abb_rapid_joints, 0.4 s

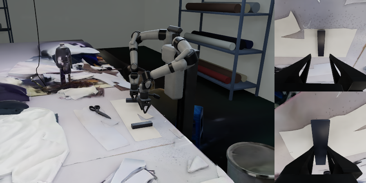R joints -85 33 -115 -107 -15 4 -42, 292 -80 67, -1 0 -100, 39 92 0, 34. L joints -58 70 -68 -106 -57 -55 -43, 346 262 125, 1 -1 -100, 2 100 -1, 55. Camera 917 1699 822, -32 -88 -34, -94 34 0
T_ROB_R: MoveAbsJ [-85.4,33.2,-114.6,-106.7,-15.1,3.8,-42.1], vmax, fine, tool0;
T_ROB_R: g_MoveTo 34.4;
T_ROB_L: MoveAbsJ [-57.6,70.5,-68.1,-105.9,-56.8,-54.8,-42.8], vmax, fine, tool0;
T_ROB_L: g_MoveTo 54.6;

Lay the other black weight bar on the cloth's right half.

T_ROB_R: MoveAbsJ [-84.5,28.7,-113.0,-94.7,-25.7,-14.4,-39.6], vmax, fine, tool0;
T_ROB_R: g_MoveTo 0.0;
T_ROB_L: g_MoveTo 55.8;
